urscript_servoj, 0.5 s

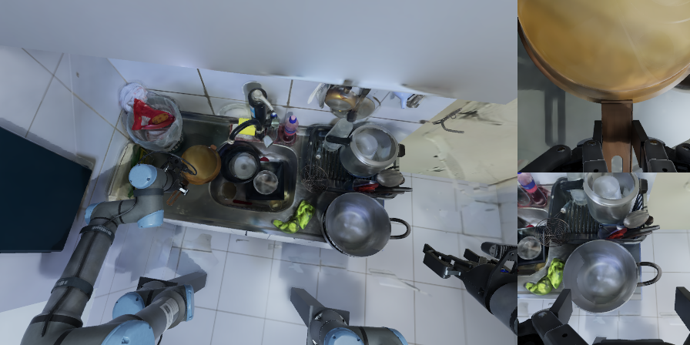R joints -85 -57 -92 -92 89 3, 326 -468 684, 49 2 -87, 4 -100 -1, 88. L joints -75 -87 -126 -48 83 39, 468 318 265, 17 -8 -98, -42 -91 0, 28. Camera 255 -40 1312, 29 4 -96, 15 -99 0
servoj([-1.4757, -0.9883, -1.5975, -1.6133, 1.5500, 0.0438]) # right
rq_move(0) # right
servoj([-1.3077, -1.5179, -2.2041, -0.8445, 1.4495, 0.6776]) # left
rq_move(174) # left

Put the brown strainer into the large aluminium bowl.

servoj([-1.4910, -1.0973, -1.3116, -1.7905, 1.5582, 0.0293]) # right
servoj([-1.5201, -1.4432, -2.0369, -1.1009, 1.4281, 0.8285]) # left
rq_move(254) # left
